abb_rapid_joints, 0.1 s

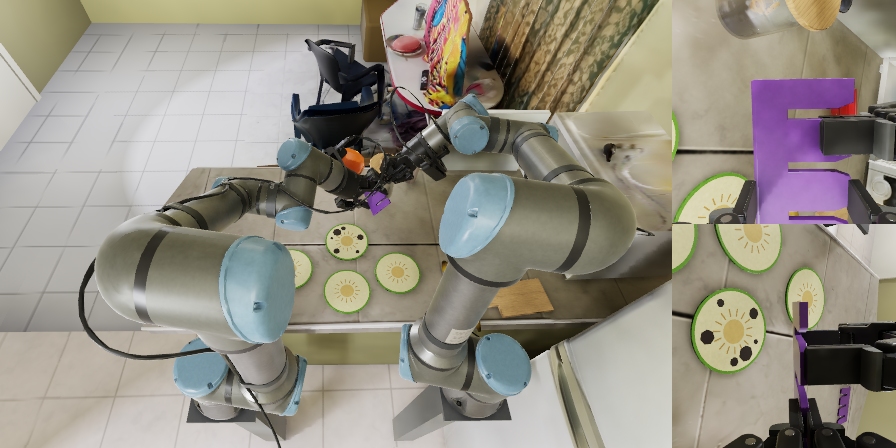R joints 79 -81 104 -90 -49 145, 485 -88 222, -20 70 -68, -18 66 73, 6. L joints -100 -93 -125 -32 50 -32, 441 -78 211, 19 -69 -70, 19 -68 71, 62. Camera -191 47 997, 57 -2 -82, -1 -100 1
T_ROB_R: MoveAbsJ [78.6,-81.2,104.5,-89.8,-49.3,145.1], vmax, fine, tool0;
T_ROB_R: g_MoveTo 5.8;
T_ROB_L: MoveAbsJ [-99.5,-92.8,-125.1,-31.6,49.8,-32.0], vmax, fine, tool0;
T_ROB_L: g_MoveTo 61.8;

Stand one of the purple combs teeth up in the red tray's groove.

T_ROB_R: g_MoveTo 0.1;
T_ROB_L: g_MoveTo 79.7;
